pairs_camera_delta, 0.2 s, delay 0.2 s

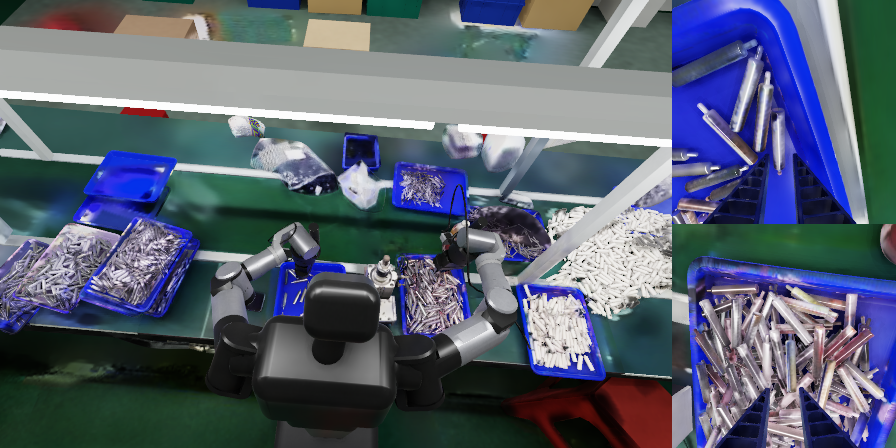R 396 181 1401, -24 40 89, 97 0 26, 26. L -112 197 1464, -3 50 87, 36 -81 47, 22. Camera 1378, 3 -53 -85

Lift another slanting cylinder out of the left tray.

R: position x=-54 y=-63 z=-49 rotation rx=+0.9 ry=-9.3 rz=-0.3 grip=+1 | L: position x=+1 y=+1 z=+1 rotation rx=+0.0 ry=+0.2 rz=+0.4 grip=-22
